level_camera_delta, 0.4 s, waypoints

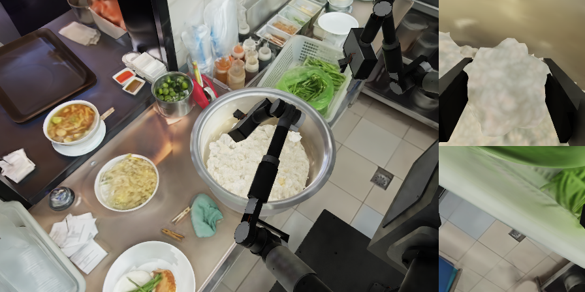R 454 877 835, -3 100 1, -6 -1 100, 82. L 62 973 689, -33 86 38, 65 -8 75, 34. Camera 1043, 0 85 53, 100 0 0

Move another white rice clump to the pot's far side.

R499499500500500500500 L499505502500500500499
